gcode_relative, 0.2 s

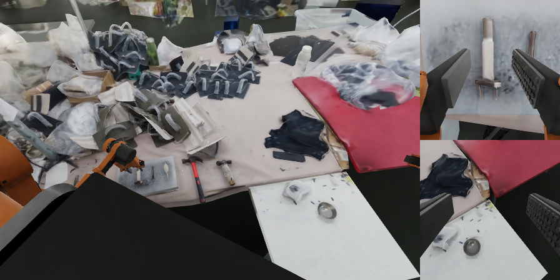R 620 -393 443, 74 1 -67, 2 -100 1, 72. L 359 587 95, 23 19 -96, 64 -77 0, 44. Base. Head 27 50. Camera 51 26 942, 58 29 -77, 44 -90 -1

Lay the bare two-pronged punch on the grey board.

T2 G91 G1 X-6.8 Y13.4 Z-7.0 A-0.2 B0.9 C-0.7 S46.8
